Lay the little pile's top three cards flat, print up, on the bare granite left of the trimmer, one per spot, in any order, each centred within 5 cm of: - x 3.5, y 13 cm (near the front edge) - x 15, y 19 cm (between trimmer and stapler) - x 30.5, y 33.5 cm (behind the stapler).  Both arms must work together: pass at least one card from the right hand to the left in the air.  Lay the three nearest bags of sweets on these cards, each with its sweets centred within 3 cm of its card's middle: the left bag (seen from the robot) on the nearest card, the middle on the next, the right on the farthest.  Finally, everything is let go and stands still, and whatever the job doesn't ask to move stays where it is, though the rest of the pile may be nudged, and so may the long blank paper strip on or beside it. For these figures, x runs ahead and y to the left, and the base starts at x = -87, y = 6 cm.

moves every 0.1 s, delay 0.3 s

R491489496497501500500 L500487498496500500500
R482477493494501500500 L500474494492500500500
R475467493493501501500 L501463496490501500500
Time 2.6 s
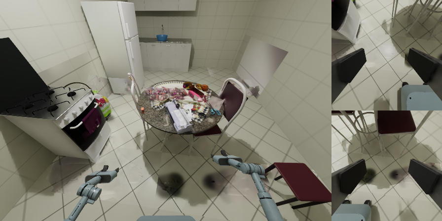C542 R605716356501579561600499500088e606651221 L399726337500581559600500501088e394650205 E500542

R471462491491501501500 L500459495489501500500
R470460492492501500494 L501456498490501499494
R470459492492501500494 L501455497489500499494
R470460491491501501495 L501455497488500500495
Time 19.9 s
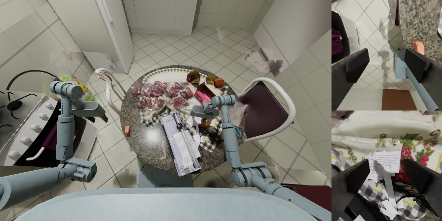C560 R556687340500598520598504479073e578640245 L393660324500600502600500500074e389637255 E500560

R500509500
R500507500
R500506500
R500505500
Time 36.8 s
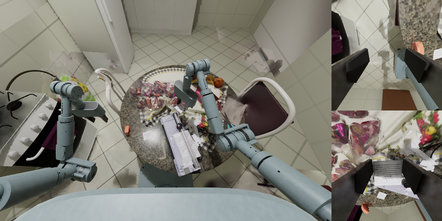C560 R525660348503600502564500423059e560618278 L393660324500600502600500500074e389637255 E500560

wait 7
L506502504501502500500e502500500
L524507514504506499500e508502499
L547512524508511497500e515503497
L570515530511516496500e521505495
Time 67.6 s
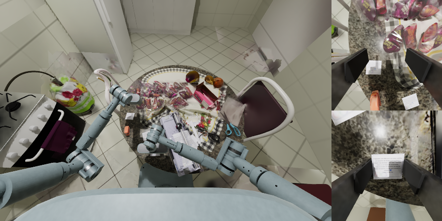C560 R479694283499600510600501500060e563633257 L440672362502593536600499496077e398633265 E500560

R500501500500500500514
R500501500500500500512
hold
hold
hold
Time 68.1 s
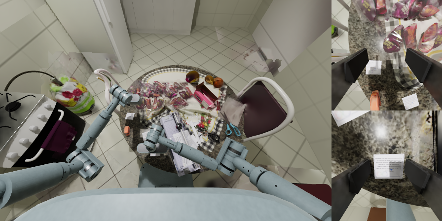C560 R478694284498599510600502499073e563633257 L440672362502593536600499496077e398633265 E500560

hold
R500487500
R500473500
R512468501500501500500e501503494
R525465505501503500500e509506494
R528465505501504501500
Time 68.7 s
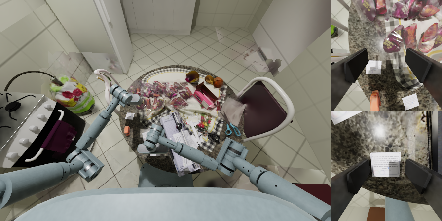C560 R480690283500600509600500500073e564633257 L440672362502593536600499496077e398633265 E500560

R530466505501503500500
R531466506501503500500
R532468507502503501500
R533469506502503500500
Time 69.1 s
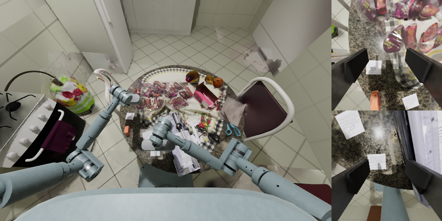C560 R491674284501599511600500496073e567634258 L440672362502593536600499496077e398633265 E500560

R533470506501503500500
R534470507501503500500
R535471507501504500500e511499505
R536473508501504500500e511500504
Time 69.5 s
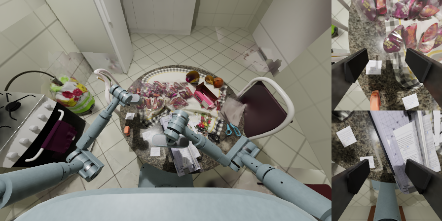C560 R506661287501599512600500492073e573633262 L440672362502593536600499496077e398633265 E500560

R537474507501503500500
R520485505
R505496502
hold
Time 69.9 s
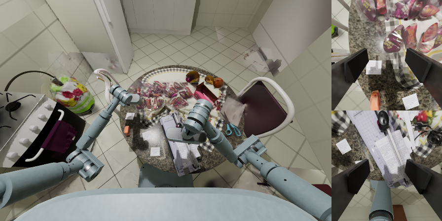C560 R522648289503599513599499486073e578633265 L440672362502593536600499496077e398633265 E500560

hold
L501504501498500500500e502498505
L504511506494499501500e507491516
L507515511489498501500e513483529
L509515513486498500500e516477535
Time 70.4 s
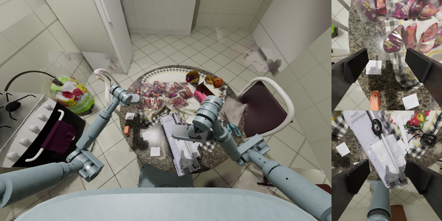C560 R523647290503599514599499486073e580632266 L440674362502594534600499496077e399632267 E500560

L509513511486498500500e516474535
L509508507489498500500e514477529
L506504504493498500500e509485518
L502501502497499501500e504493508
